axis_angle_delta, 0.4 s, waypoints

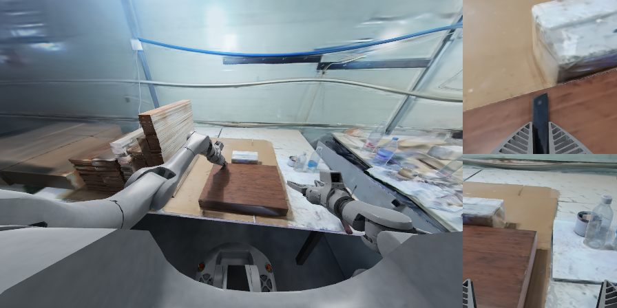R 227 -307 200, 90 0 -44, 1 -100 3, 119. L 523 85 88, 59 -25 -77, -40 -92 0, 12. Base. Camera -235 27 631, 86 0 -51, 1 -100 0

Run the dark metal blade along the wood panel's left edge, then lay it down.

right position: 0.0 0.0 0.0; gripper: 11.9
left position: -7.5 -12.7 0.1; rotation: 0.00 0.02 -1.00 25.0; gripper: 0.9
base: 0.0 0.0 0.0
